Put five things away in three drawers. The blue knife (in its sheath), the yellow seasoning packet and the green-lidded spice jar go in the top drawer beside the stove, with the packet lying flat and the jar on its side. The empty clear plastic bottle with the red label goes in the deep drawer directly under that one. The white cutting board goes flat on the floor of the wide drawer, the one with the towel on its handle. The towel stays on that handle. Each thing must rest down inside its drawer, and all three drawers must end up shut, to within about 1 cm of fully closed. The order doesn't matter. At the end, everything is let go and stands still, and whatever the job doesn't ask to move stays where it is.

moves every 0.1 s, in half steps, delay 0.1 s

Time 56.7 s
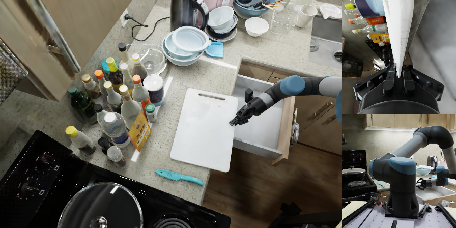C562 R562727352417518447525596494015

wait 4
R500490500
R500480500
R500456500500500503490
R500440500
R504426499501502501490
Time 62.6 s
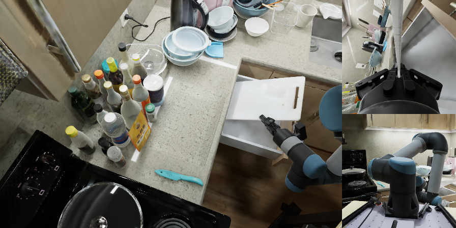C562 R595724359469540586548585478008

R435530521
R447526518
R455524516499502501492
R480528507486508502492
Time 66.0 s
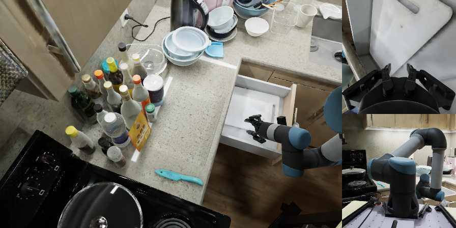C562 R589752361465577553525562426050

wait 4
R500502500499496496500
R500506500496490490500
R500510500493482480500
R501510501490478474500
R500508503491480475500
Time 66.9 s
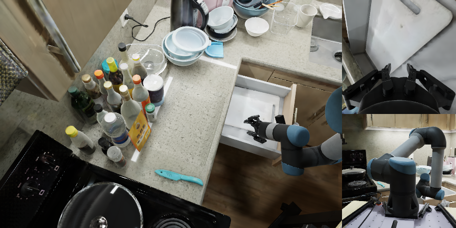C562 R589754360467582548535557426050

R500504506495484480500
R501488501498492489500
R506472497500496494500
R507438493
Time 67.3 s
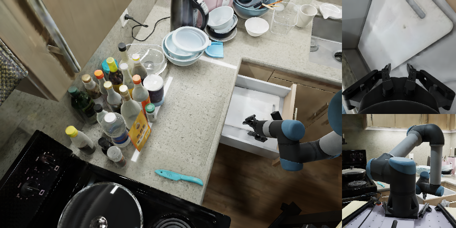C562 R589755360473587541547549427050

R507418493
R507392493
R509384492
R509406495
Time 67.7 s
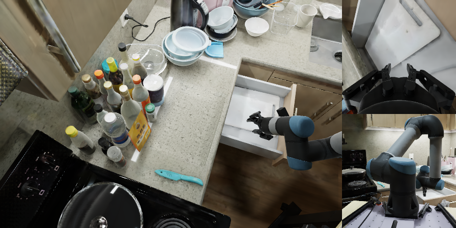C562 R591741358473587541547549427050

R506432497
R501470501
R501484501
R500496503
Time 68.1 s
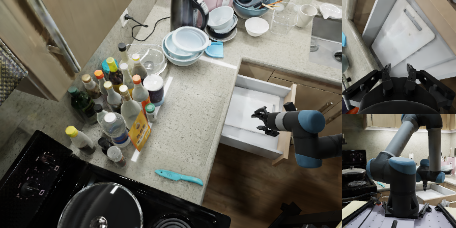C562 R591730357473587542547549427050

R500496503
R500496503
R500496503
R500496503
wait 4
R507496493499492501460
R516492485497486503460
R542484463492466509460
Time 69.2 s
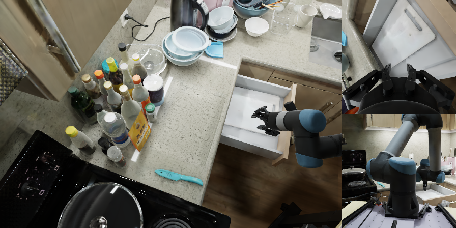C562 R592729356472587541549550428042

R558478445489454512465
R579470426486438515480
R584468420486432515491
R593472414486430518500
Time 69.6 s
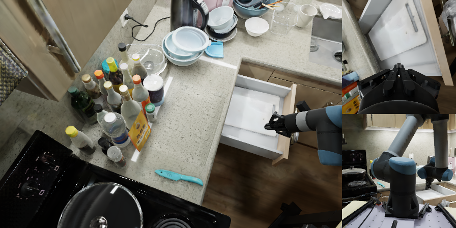C562 R603725346456586524565549442001

R593478414486432518500
R595508417489444518500
R595532420491456516499
R590572430495474515499
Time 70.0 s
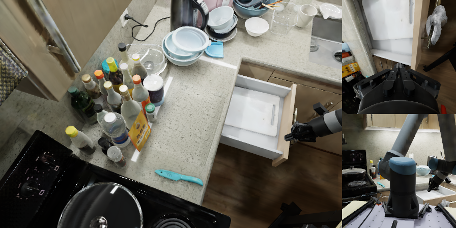C562 R619723331442581496578554467001

R586590434496486514499
R559596449499494511499
R539586462498498510499
R501578483
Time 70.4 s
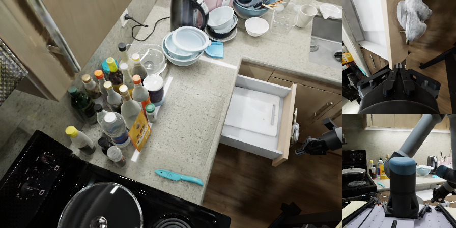C562 R633738321436576489576559473001

R484580491
R470576497
R472570498
R476546500
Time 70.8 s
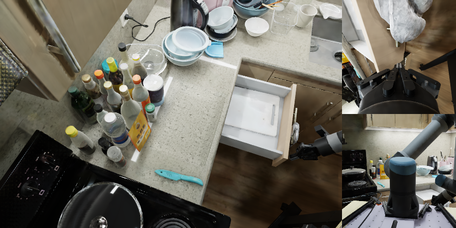C562 R631751320435575489575561473001

R479526503
R479508503
R477506504
R467504508
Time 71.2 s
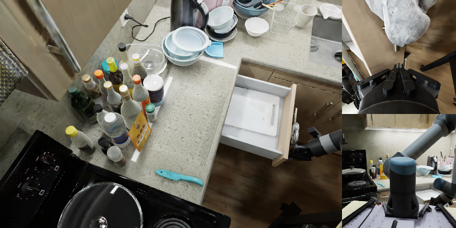C562 R627755321435575489575561473001

R458504513
R427504523
R406504530501500501499
R382506539507502510499
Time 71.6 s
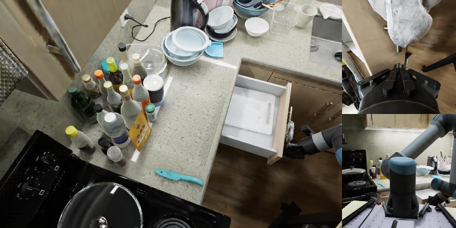C562 R619755324435575489575560473001

R376506541512504516499
R369508542514508522499
R369506542516508521499
R369508542516510521499
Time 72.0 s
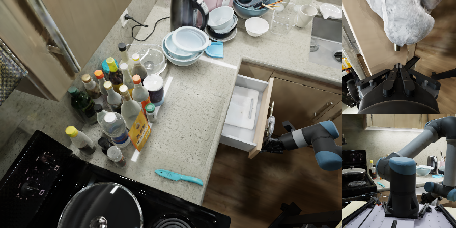C562 R597756332428569497568569476001

R369508542516510518499
R373508541515510516499
R377506540513510515499
R390506536512510513499
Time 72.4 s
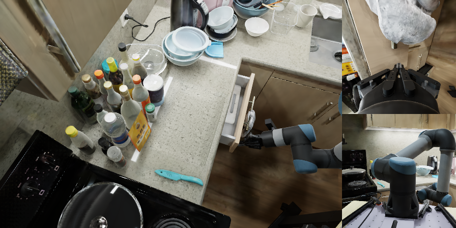C562 R574757341421561508558579479001

R399508531509510510499
R419508524507508507499
R429506520505506506499
R447506515504504504499
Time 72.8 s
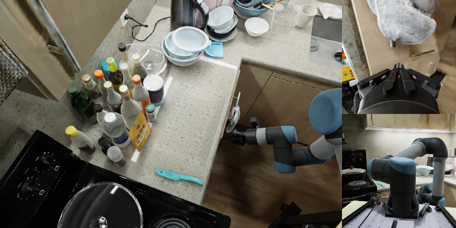C562 R557757347418555517552583481001

R453506513504504504499
R465508509
R471506507503504503499
R486506502
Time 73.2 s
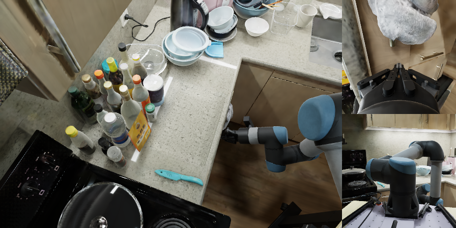C562 R549757350417552520549585483001

R493506498
R499506496
R500506494
R500504497
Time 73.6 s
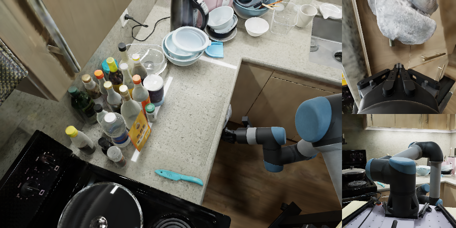C562 R548757350417552521549586483001

hold
hold
hold
R515502492499500501540
R528502489499500501540
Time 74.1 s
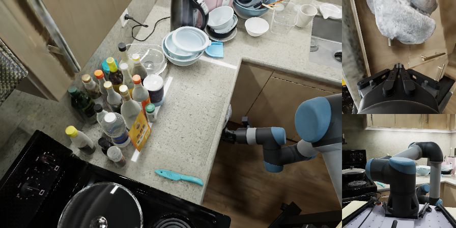C562 R548758350417552521549586483001

R558500472500500500540
R576496459500500500537
R550484423504502504525
R508476398508506509513
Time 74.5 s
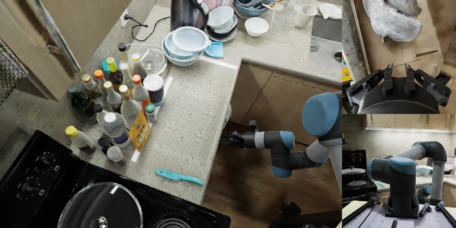C562 R558758344417551521548586482043

R464470373511508512500
R455470369508508512500
R448470372508506512500
R454474383507506510500
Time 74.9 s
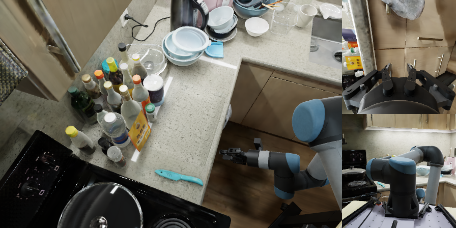C562 R553753323415544527542590485050

R466482415505506509500
R478488442503504506500
R490494474
R495498488
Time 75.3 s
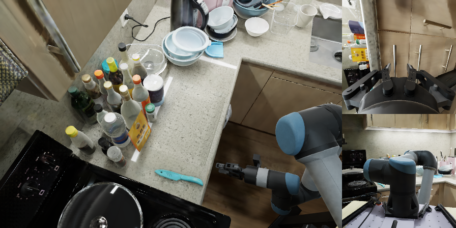C562 R547750308413539531537592487050

hold
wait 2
R489506502
R477510507
R461518513
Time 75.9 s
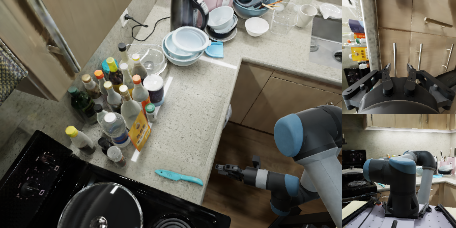C562 R546750308413539531537592487050

R454522517
R460522515
R471518510
R484512506
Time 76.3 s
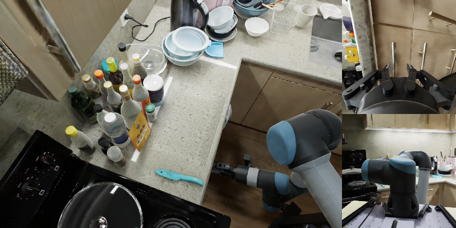C562 R539754310413539531537592487050

R486510505
R493506504
R494504503
R506502500
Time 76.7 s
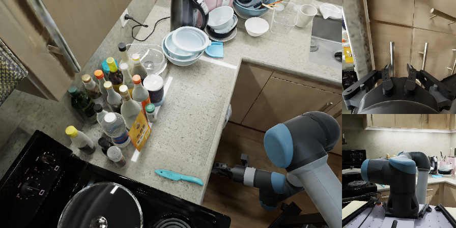C562 R537755311413539531537592487050

R511500498
R523500493497498497500
R526498490495494494500
R541498482487486485500
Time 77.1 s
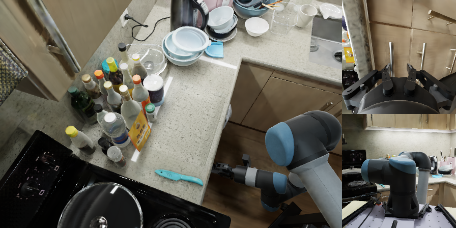C562 R539756310414540530538592486050

R551498479481480479500
R562496474473472473500
R564494472468470473500
R570494470465470473500
